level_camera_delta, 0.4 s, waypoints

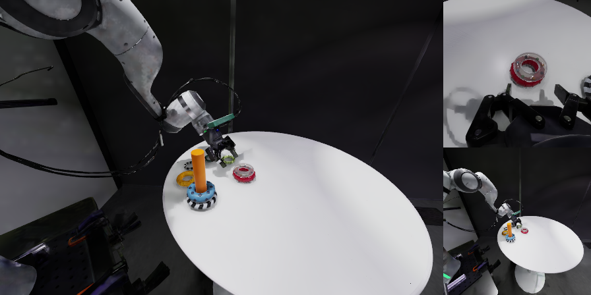R 36 376 556, 57 70 -42, -59 0 -81, 88. Camera 428, -1 48 88, 100 2 0

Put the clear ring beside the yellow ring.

R537512472500500500501
